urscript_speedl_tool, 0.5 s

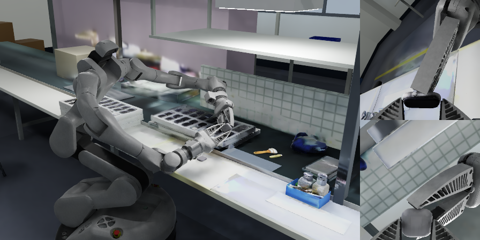R 207 638 1619, 75 -21 63, -61 -60 52, 34. L 222 637 1646, 8 37 -93, -56 78 26, 43. Camera 810, 0 34 94, 100 0 0

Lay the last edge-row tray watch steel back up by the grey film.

speedl(in_tool([0.000, -0.001, 0.000, 0.00, 0.00, 0.00]), a=5) # right
rq_move(194) # right
speedl(in_tool([0.001, 0.001, 0.000, 0.00, 0.00, 0.00]), a=5) # left
rq_move(138) # left
